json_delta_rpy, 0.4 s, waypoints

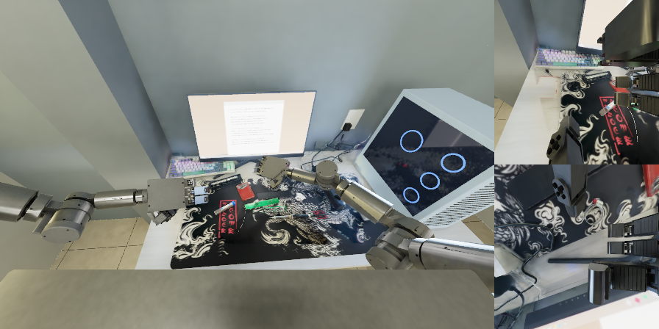R 591 -125 39, 28 -22 -94, -83 -55 -12, 55, tips -61 -60 141, -74 -124 141, -50 -142 139, -5 -90 65. L 394 219 146, 36 17 -92, 58 -81 8, 80, tips -58 68 138, -75 157 130, -53 183 130, -11 105 32. Base. Camera 57 -1 696, 69 -1 -72, 0 -100 1

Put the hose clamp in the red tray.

{"right": {"position": {"x": 1.9, "y": 5.2, "z": -19.0}, "rotation": {"roll": 0.3, "pitch": 0.3, "yaw": 0.4}, "grip": 0.38, "thumb": {"thumb_x": 0.7, "thumb_y": -3.1, "thumb_z": -2.2}, "index": {"index_x": 2.5, "index_y": 4.5, "index_z": -2.2}, "middle": {"middle_x": 2.5, "middle_y": 5.0, "middle_z": -2.1}, "ring": {"ring_x": -0.2, "ring_y": 0.5, "ring_z": -1.6}}, "left": {"position": {"x": 0.0, "y": -0.2, "z": -0.5}, "rotation": {"roll": -0.5, "pitch": 0.0, "yaw": 0.0}, "grip": 0.64, "thumb": {"thumb_x": 0.2, "thumb_y": 0.5, "thumb_z": -0.4}, "index": {"index_x": 0.6, "index_y": -1.2, "index_z": -0.1}, "middle": {"middle_x": 0.6, "middle_y": -1.2, "middle_z": 0.1}, "ring": {"ring_x": 0.0, "ring_y": 0.0, "ring_z": -0.1}}, "base": {"forward": -0.2, "left": 0.4, "turn_left": -0.1}}
